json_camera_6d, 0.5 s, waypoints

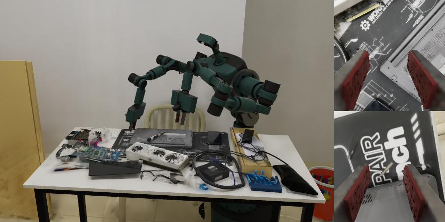R -199 97 1940, -25 87 42, 35 -32 88, 30. L 65 51 1696, -16 96 23, -58 -28 77, 33. Camera 794, 0 -94 -34
{"right": {"position": [-0.199, 0.097, 1.940], "rotation": [-0.902, -0.369, 0.225, 0.352, -0.324, 0.878], "gripper": 0.030}, "left": {"position": [0.065, 0.051, 1.696], "rotation": [-0.800, 0.003, -0.600, -0.577, -0.279, 0.768], "gripper": 0.033}}

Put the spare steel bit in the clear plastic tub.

{"right": {"position": [-0.205, 0.118, 1.949], "rotation": [-0.890, -0.395, 0.229, 0.368, -0.323, 0.872], "gripper": 0.030}, "left": {"position": [0.065, 0.051, 1.696], "rotation": [-0.801, 0.002, -0.599, -0.576, -0.279, 0.768], "gripper": 0.034}}
